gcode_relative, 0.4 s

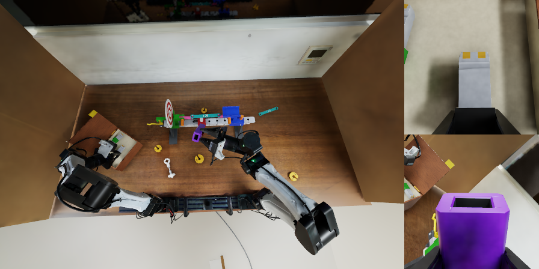R 261 21 315, 36 93 3, 65 -27 71, 38. L 258 472 80, 49 -33 -80, -57 -82 -1, 24. Camera 40 22 909, 35 0 -94, -3 -100 -1

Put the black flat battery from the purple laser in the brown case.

T1 G91 G1 X0.0 Y0.0 Z0.0 A0.0 B0.0 C0.0 S25.6
T2 G91 G1 X-2.6 Y-0.1 Z-10.0 A0.5 B0.1 C0.0 S11.8
